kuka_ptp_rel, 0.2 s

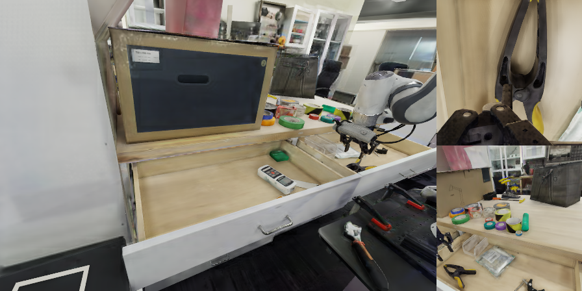R joints -38 11 15 -151 -66 158 125, 384 -161 -49, 1 -31 -95, 100 5 0, 55. Camera 32 710 309, 77 -42 -47, -43 -90 9

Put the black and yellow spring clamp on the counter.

PTP_REL {A1 0.31, A2 2.65, A3 -0.58, A4 1.77, A5 -2.71, A6 -0.18, A7 2.78}
GRIP(31.2)
